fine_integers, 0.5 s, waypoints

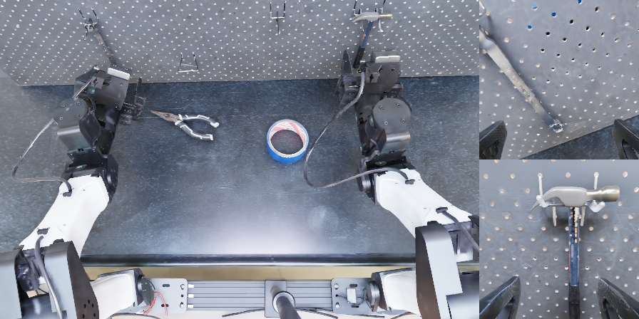R 442 -204 186, 100 4 -8, 3 -100 -4, 59. L 429 280 154, 95 -5 -31, -17 -91 -38, 84. Camera 55 -9 872, 26 5 -96, 0 -100 -6
44187,-20375,18626,-22701,22,-20956,5852,42861,27994,15445,-23232,5475,-17070,8394

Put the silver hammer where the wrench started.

48612,-21660,18718,-22861,47,-21604,6003,46296,30987,16276,-23025,7,-21490,8484
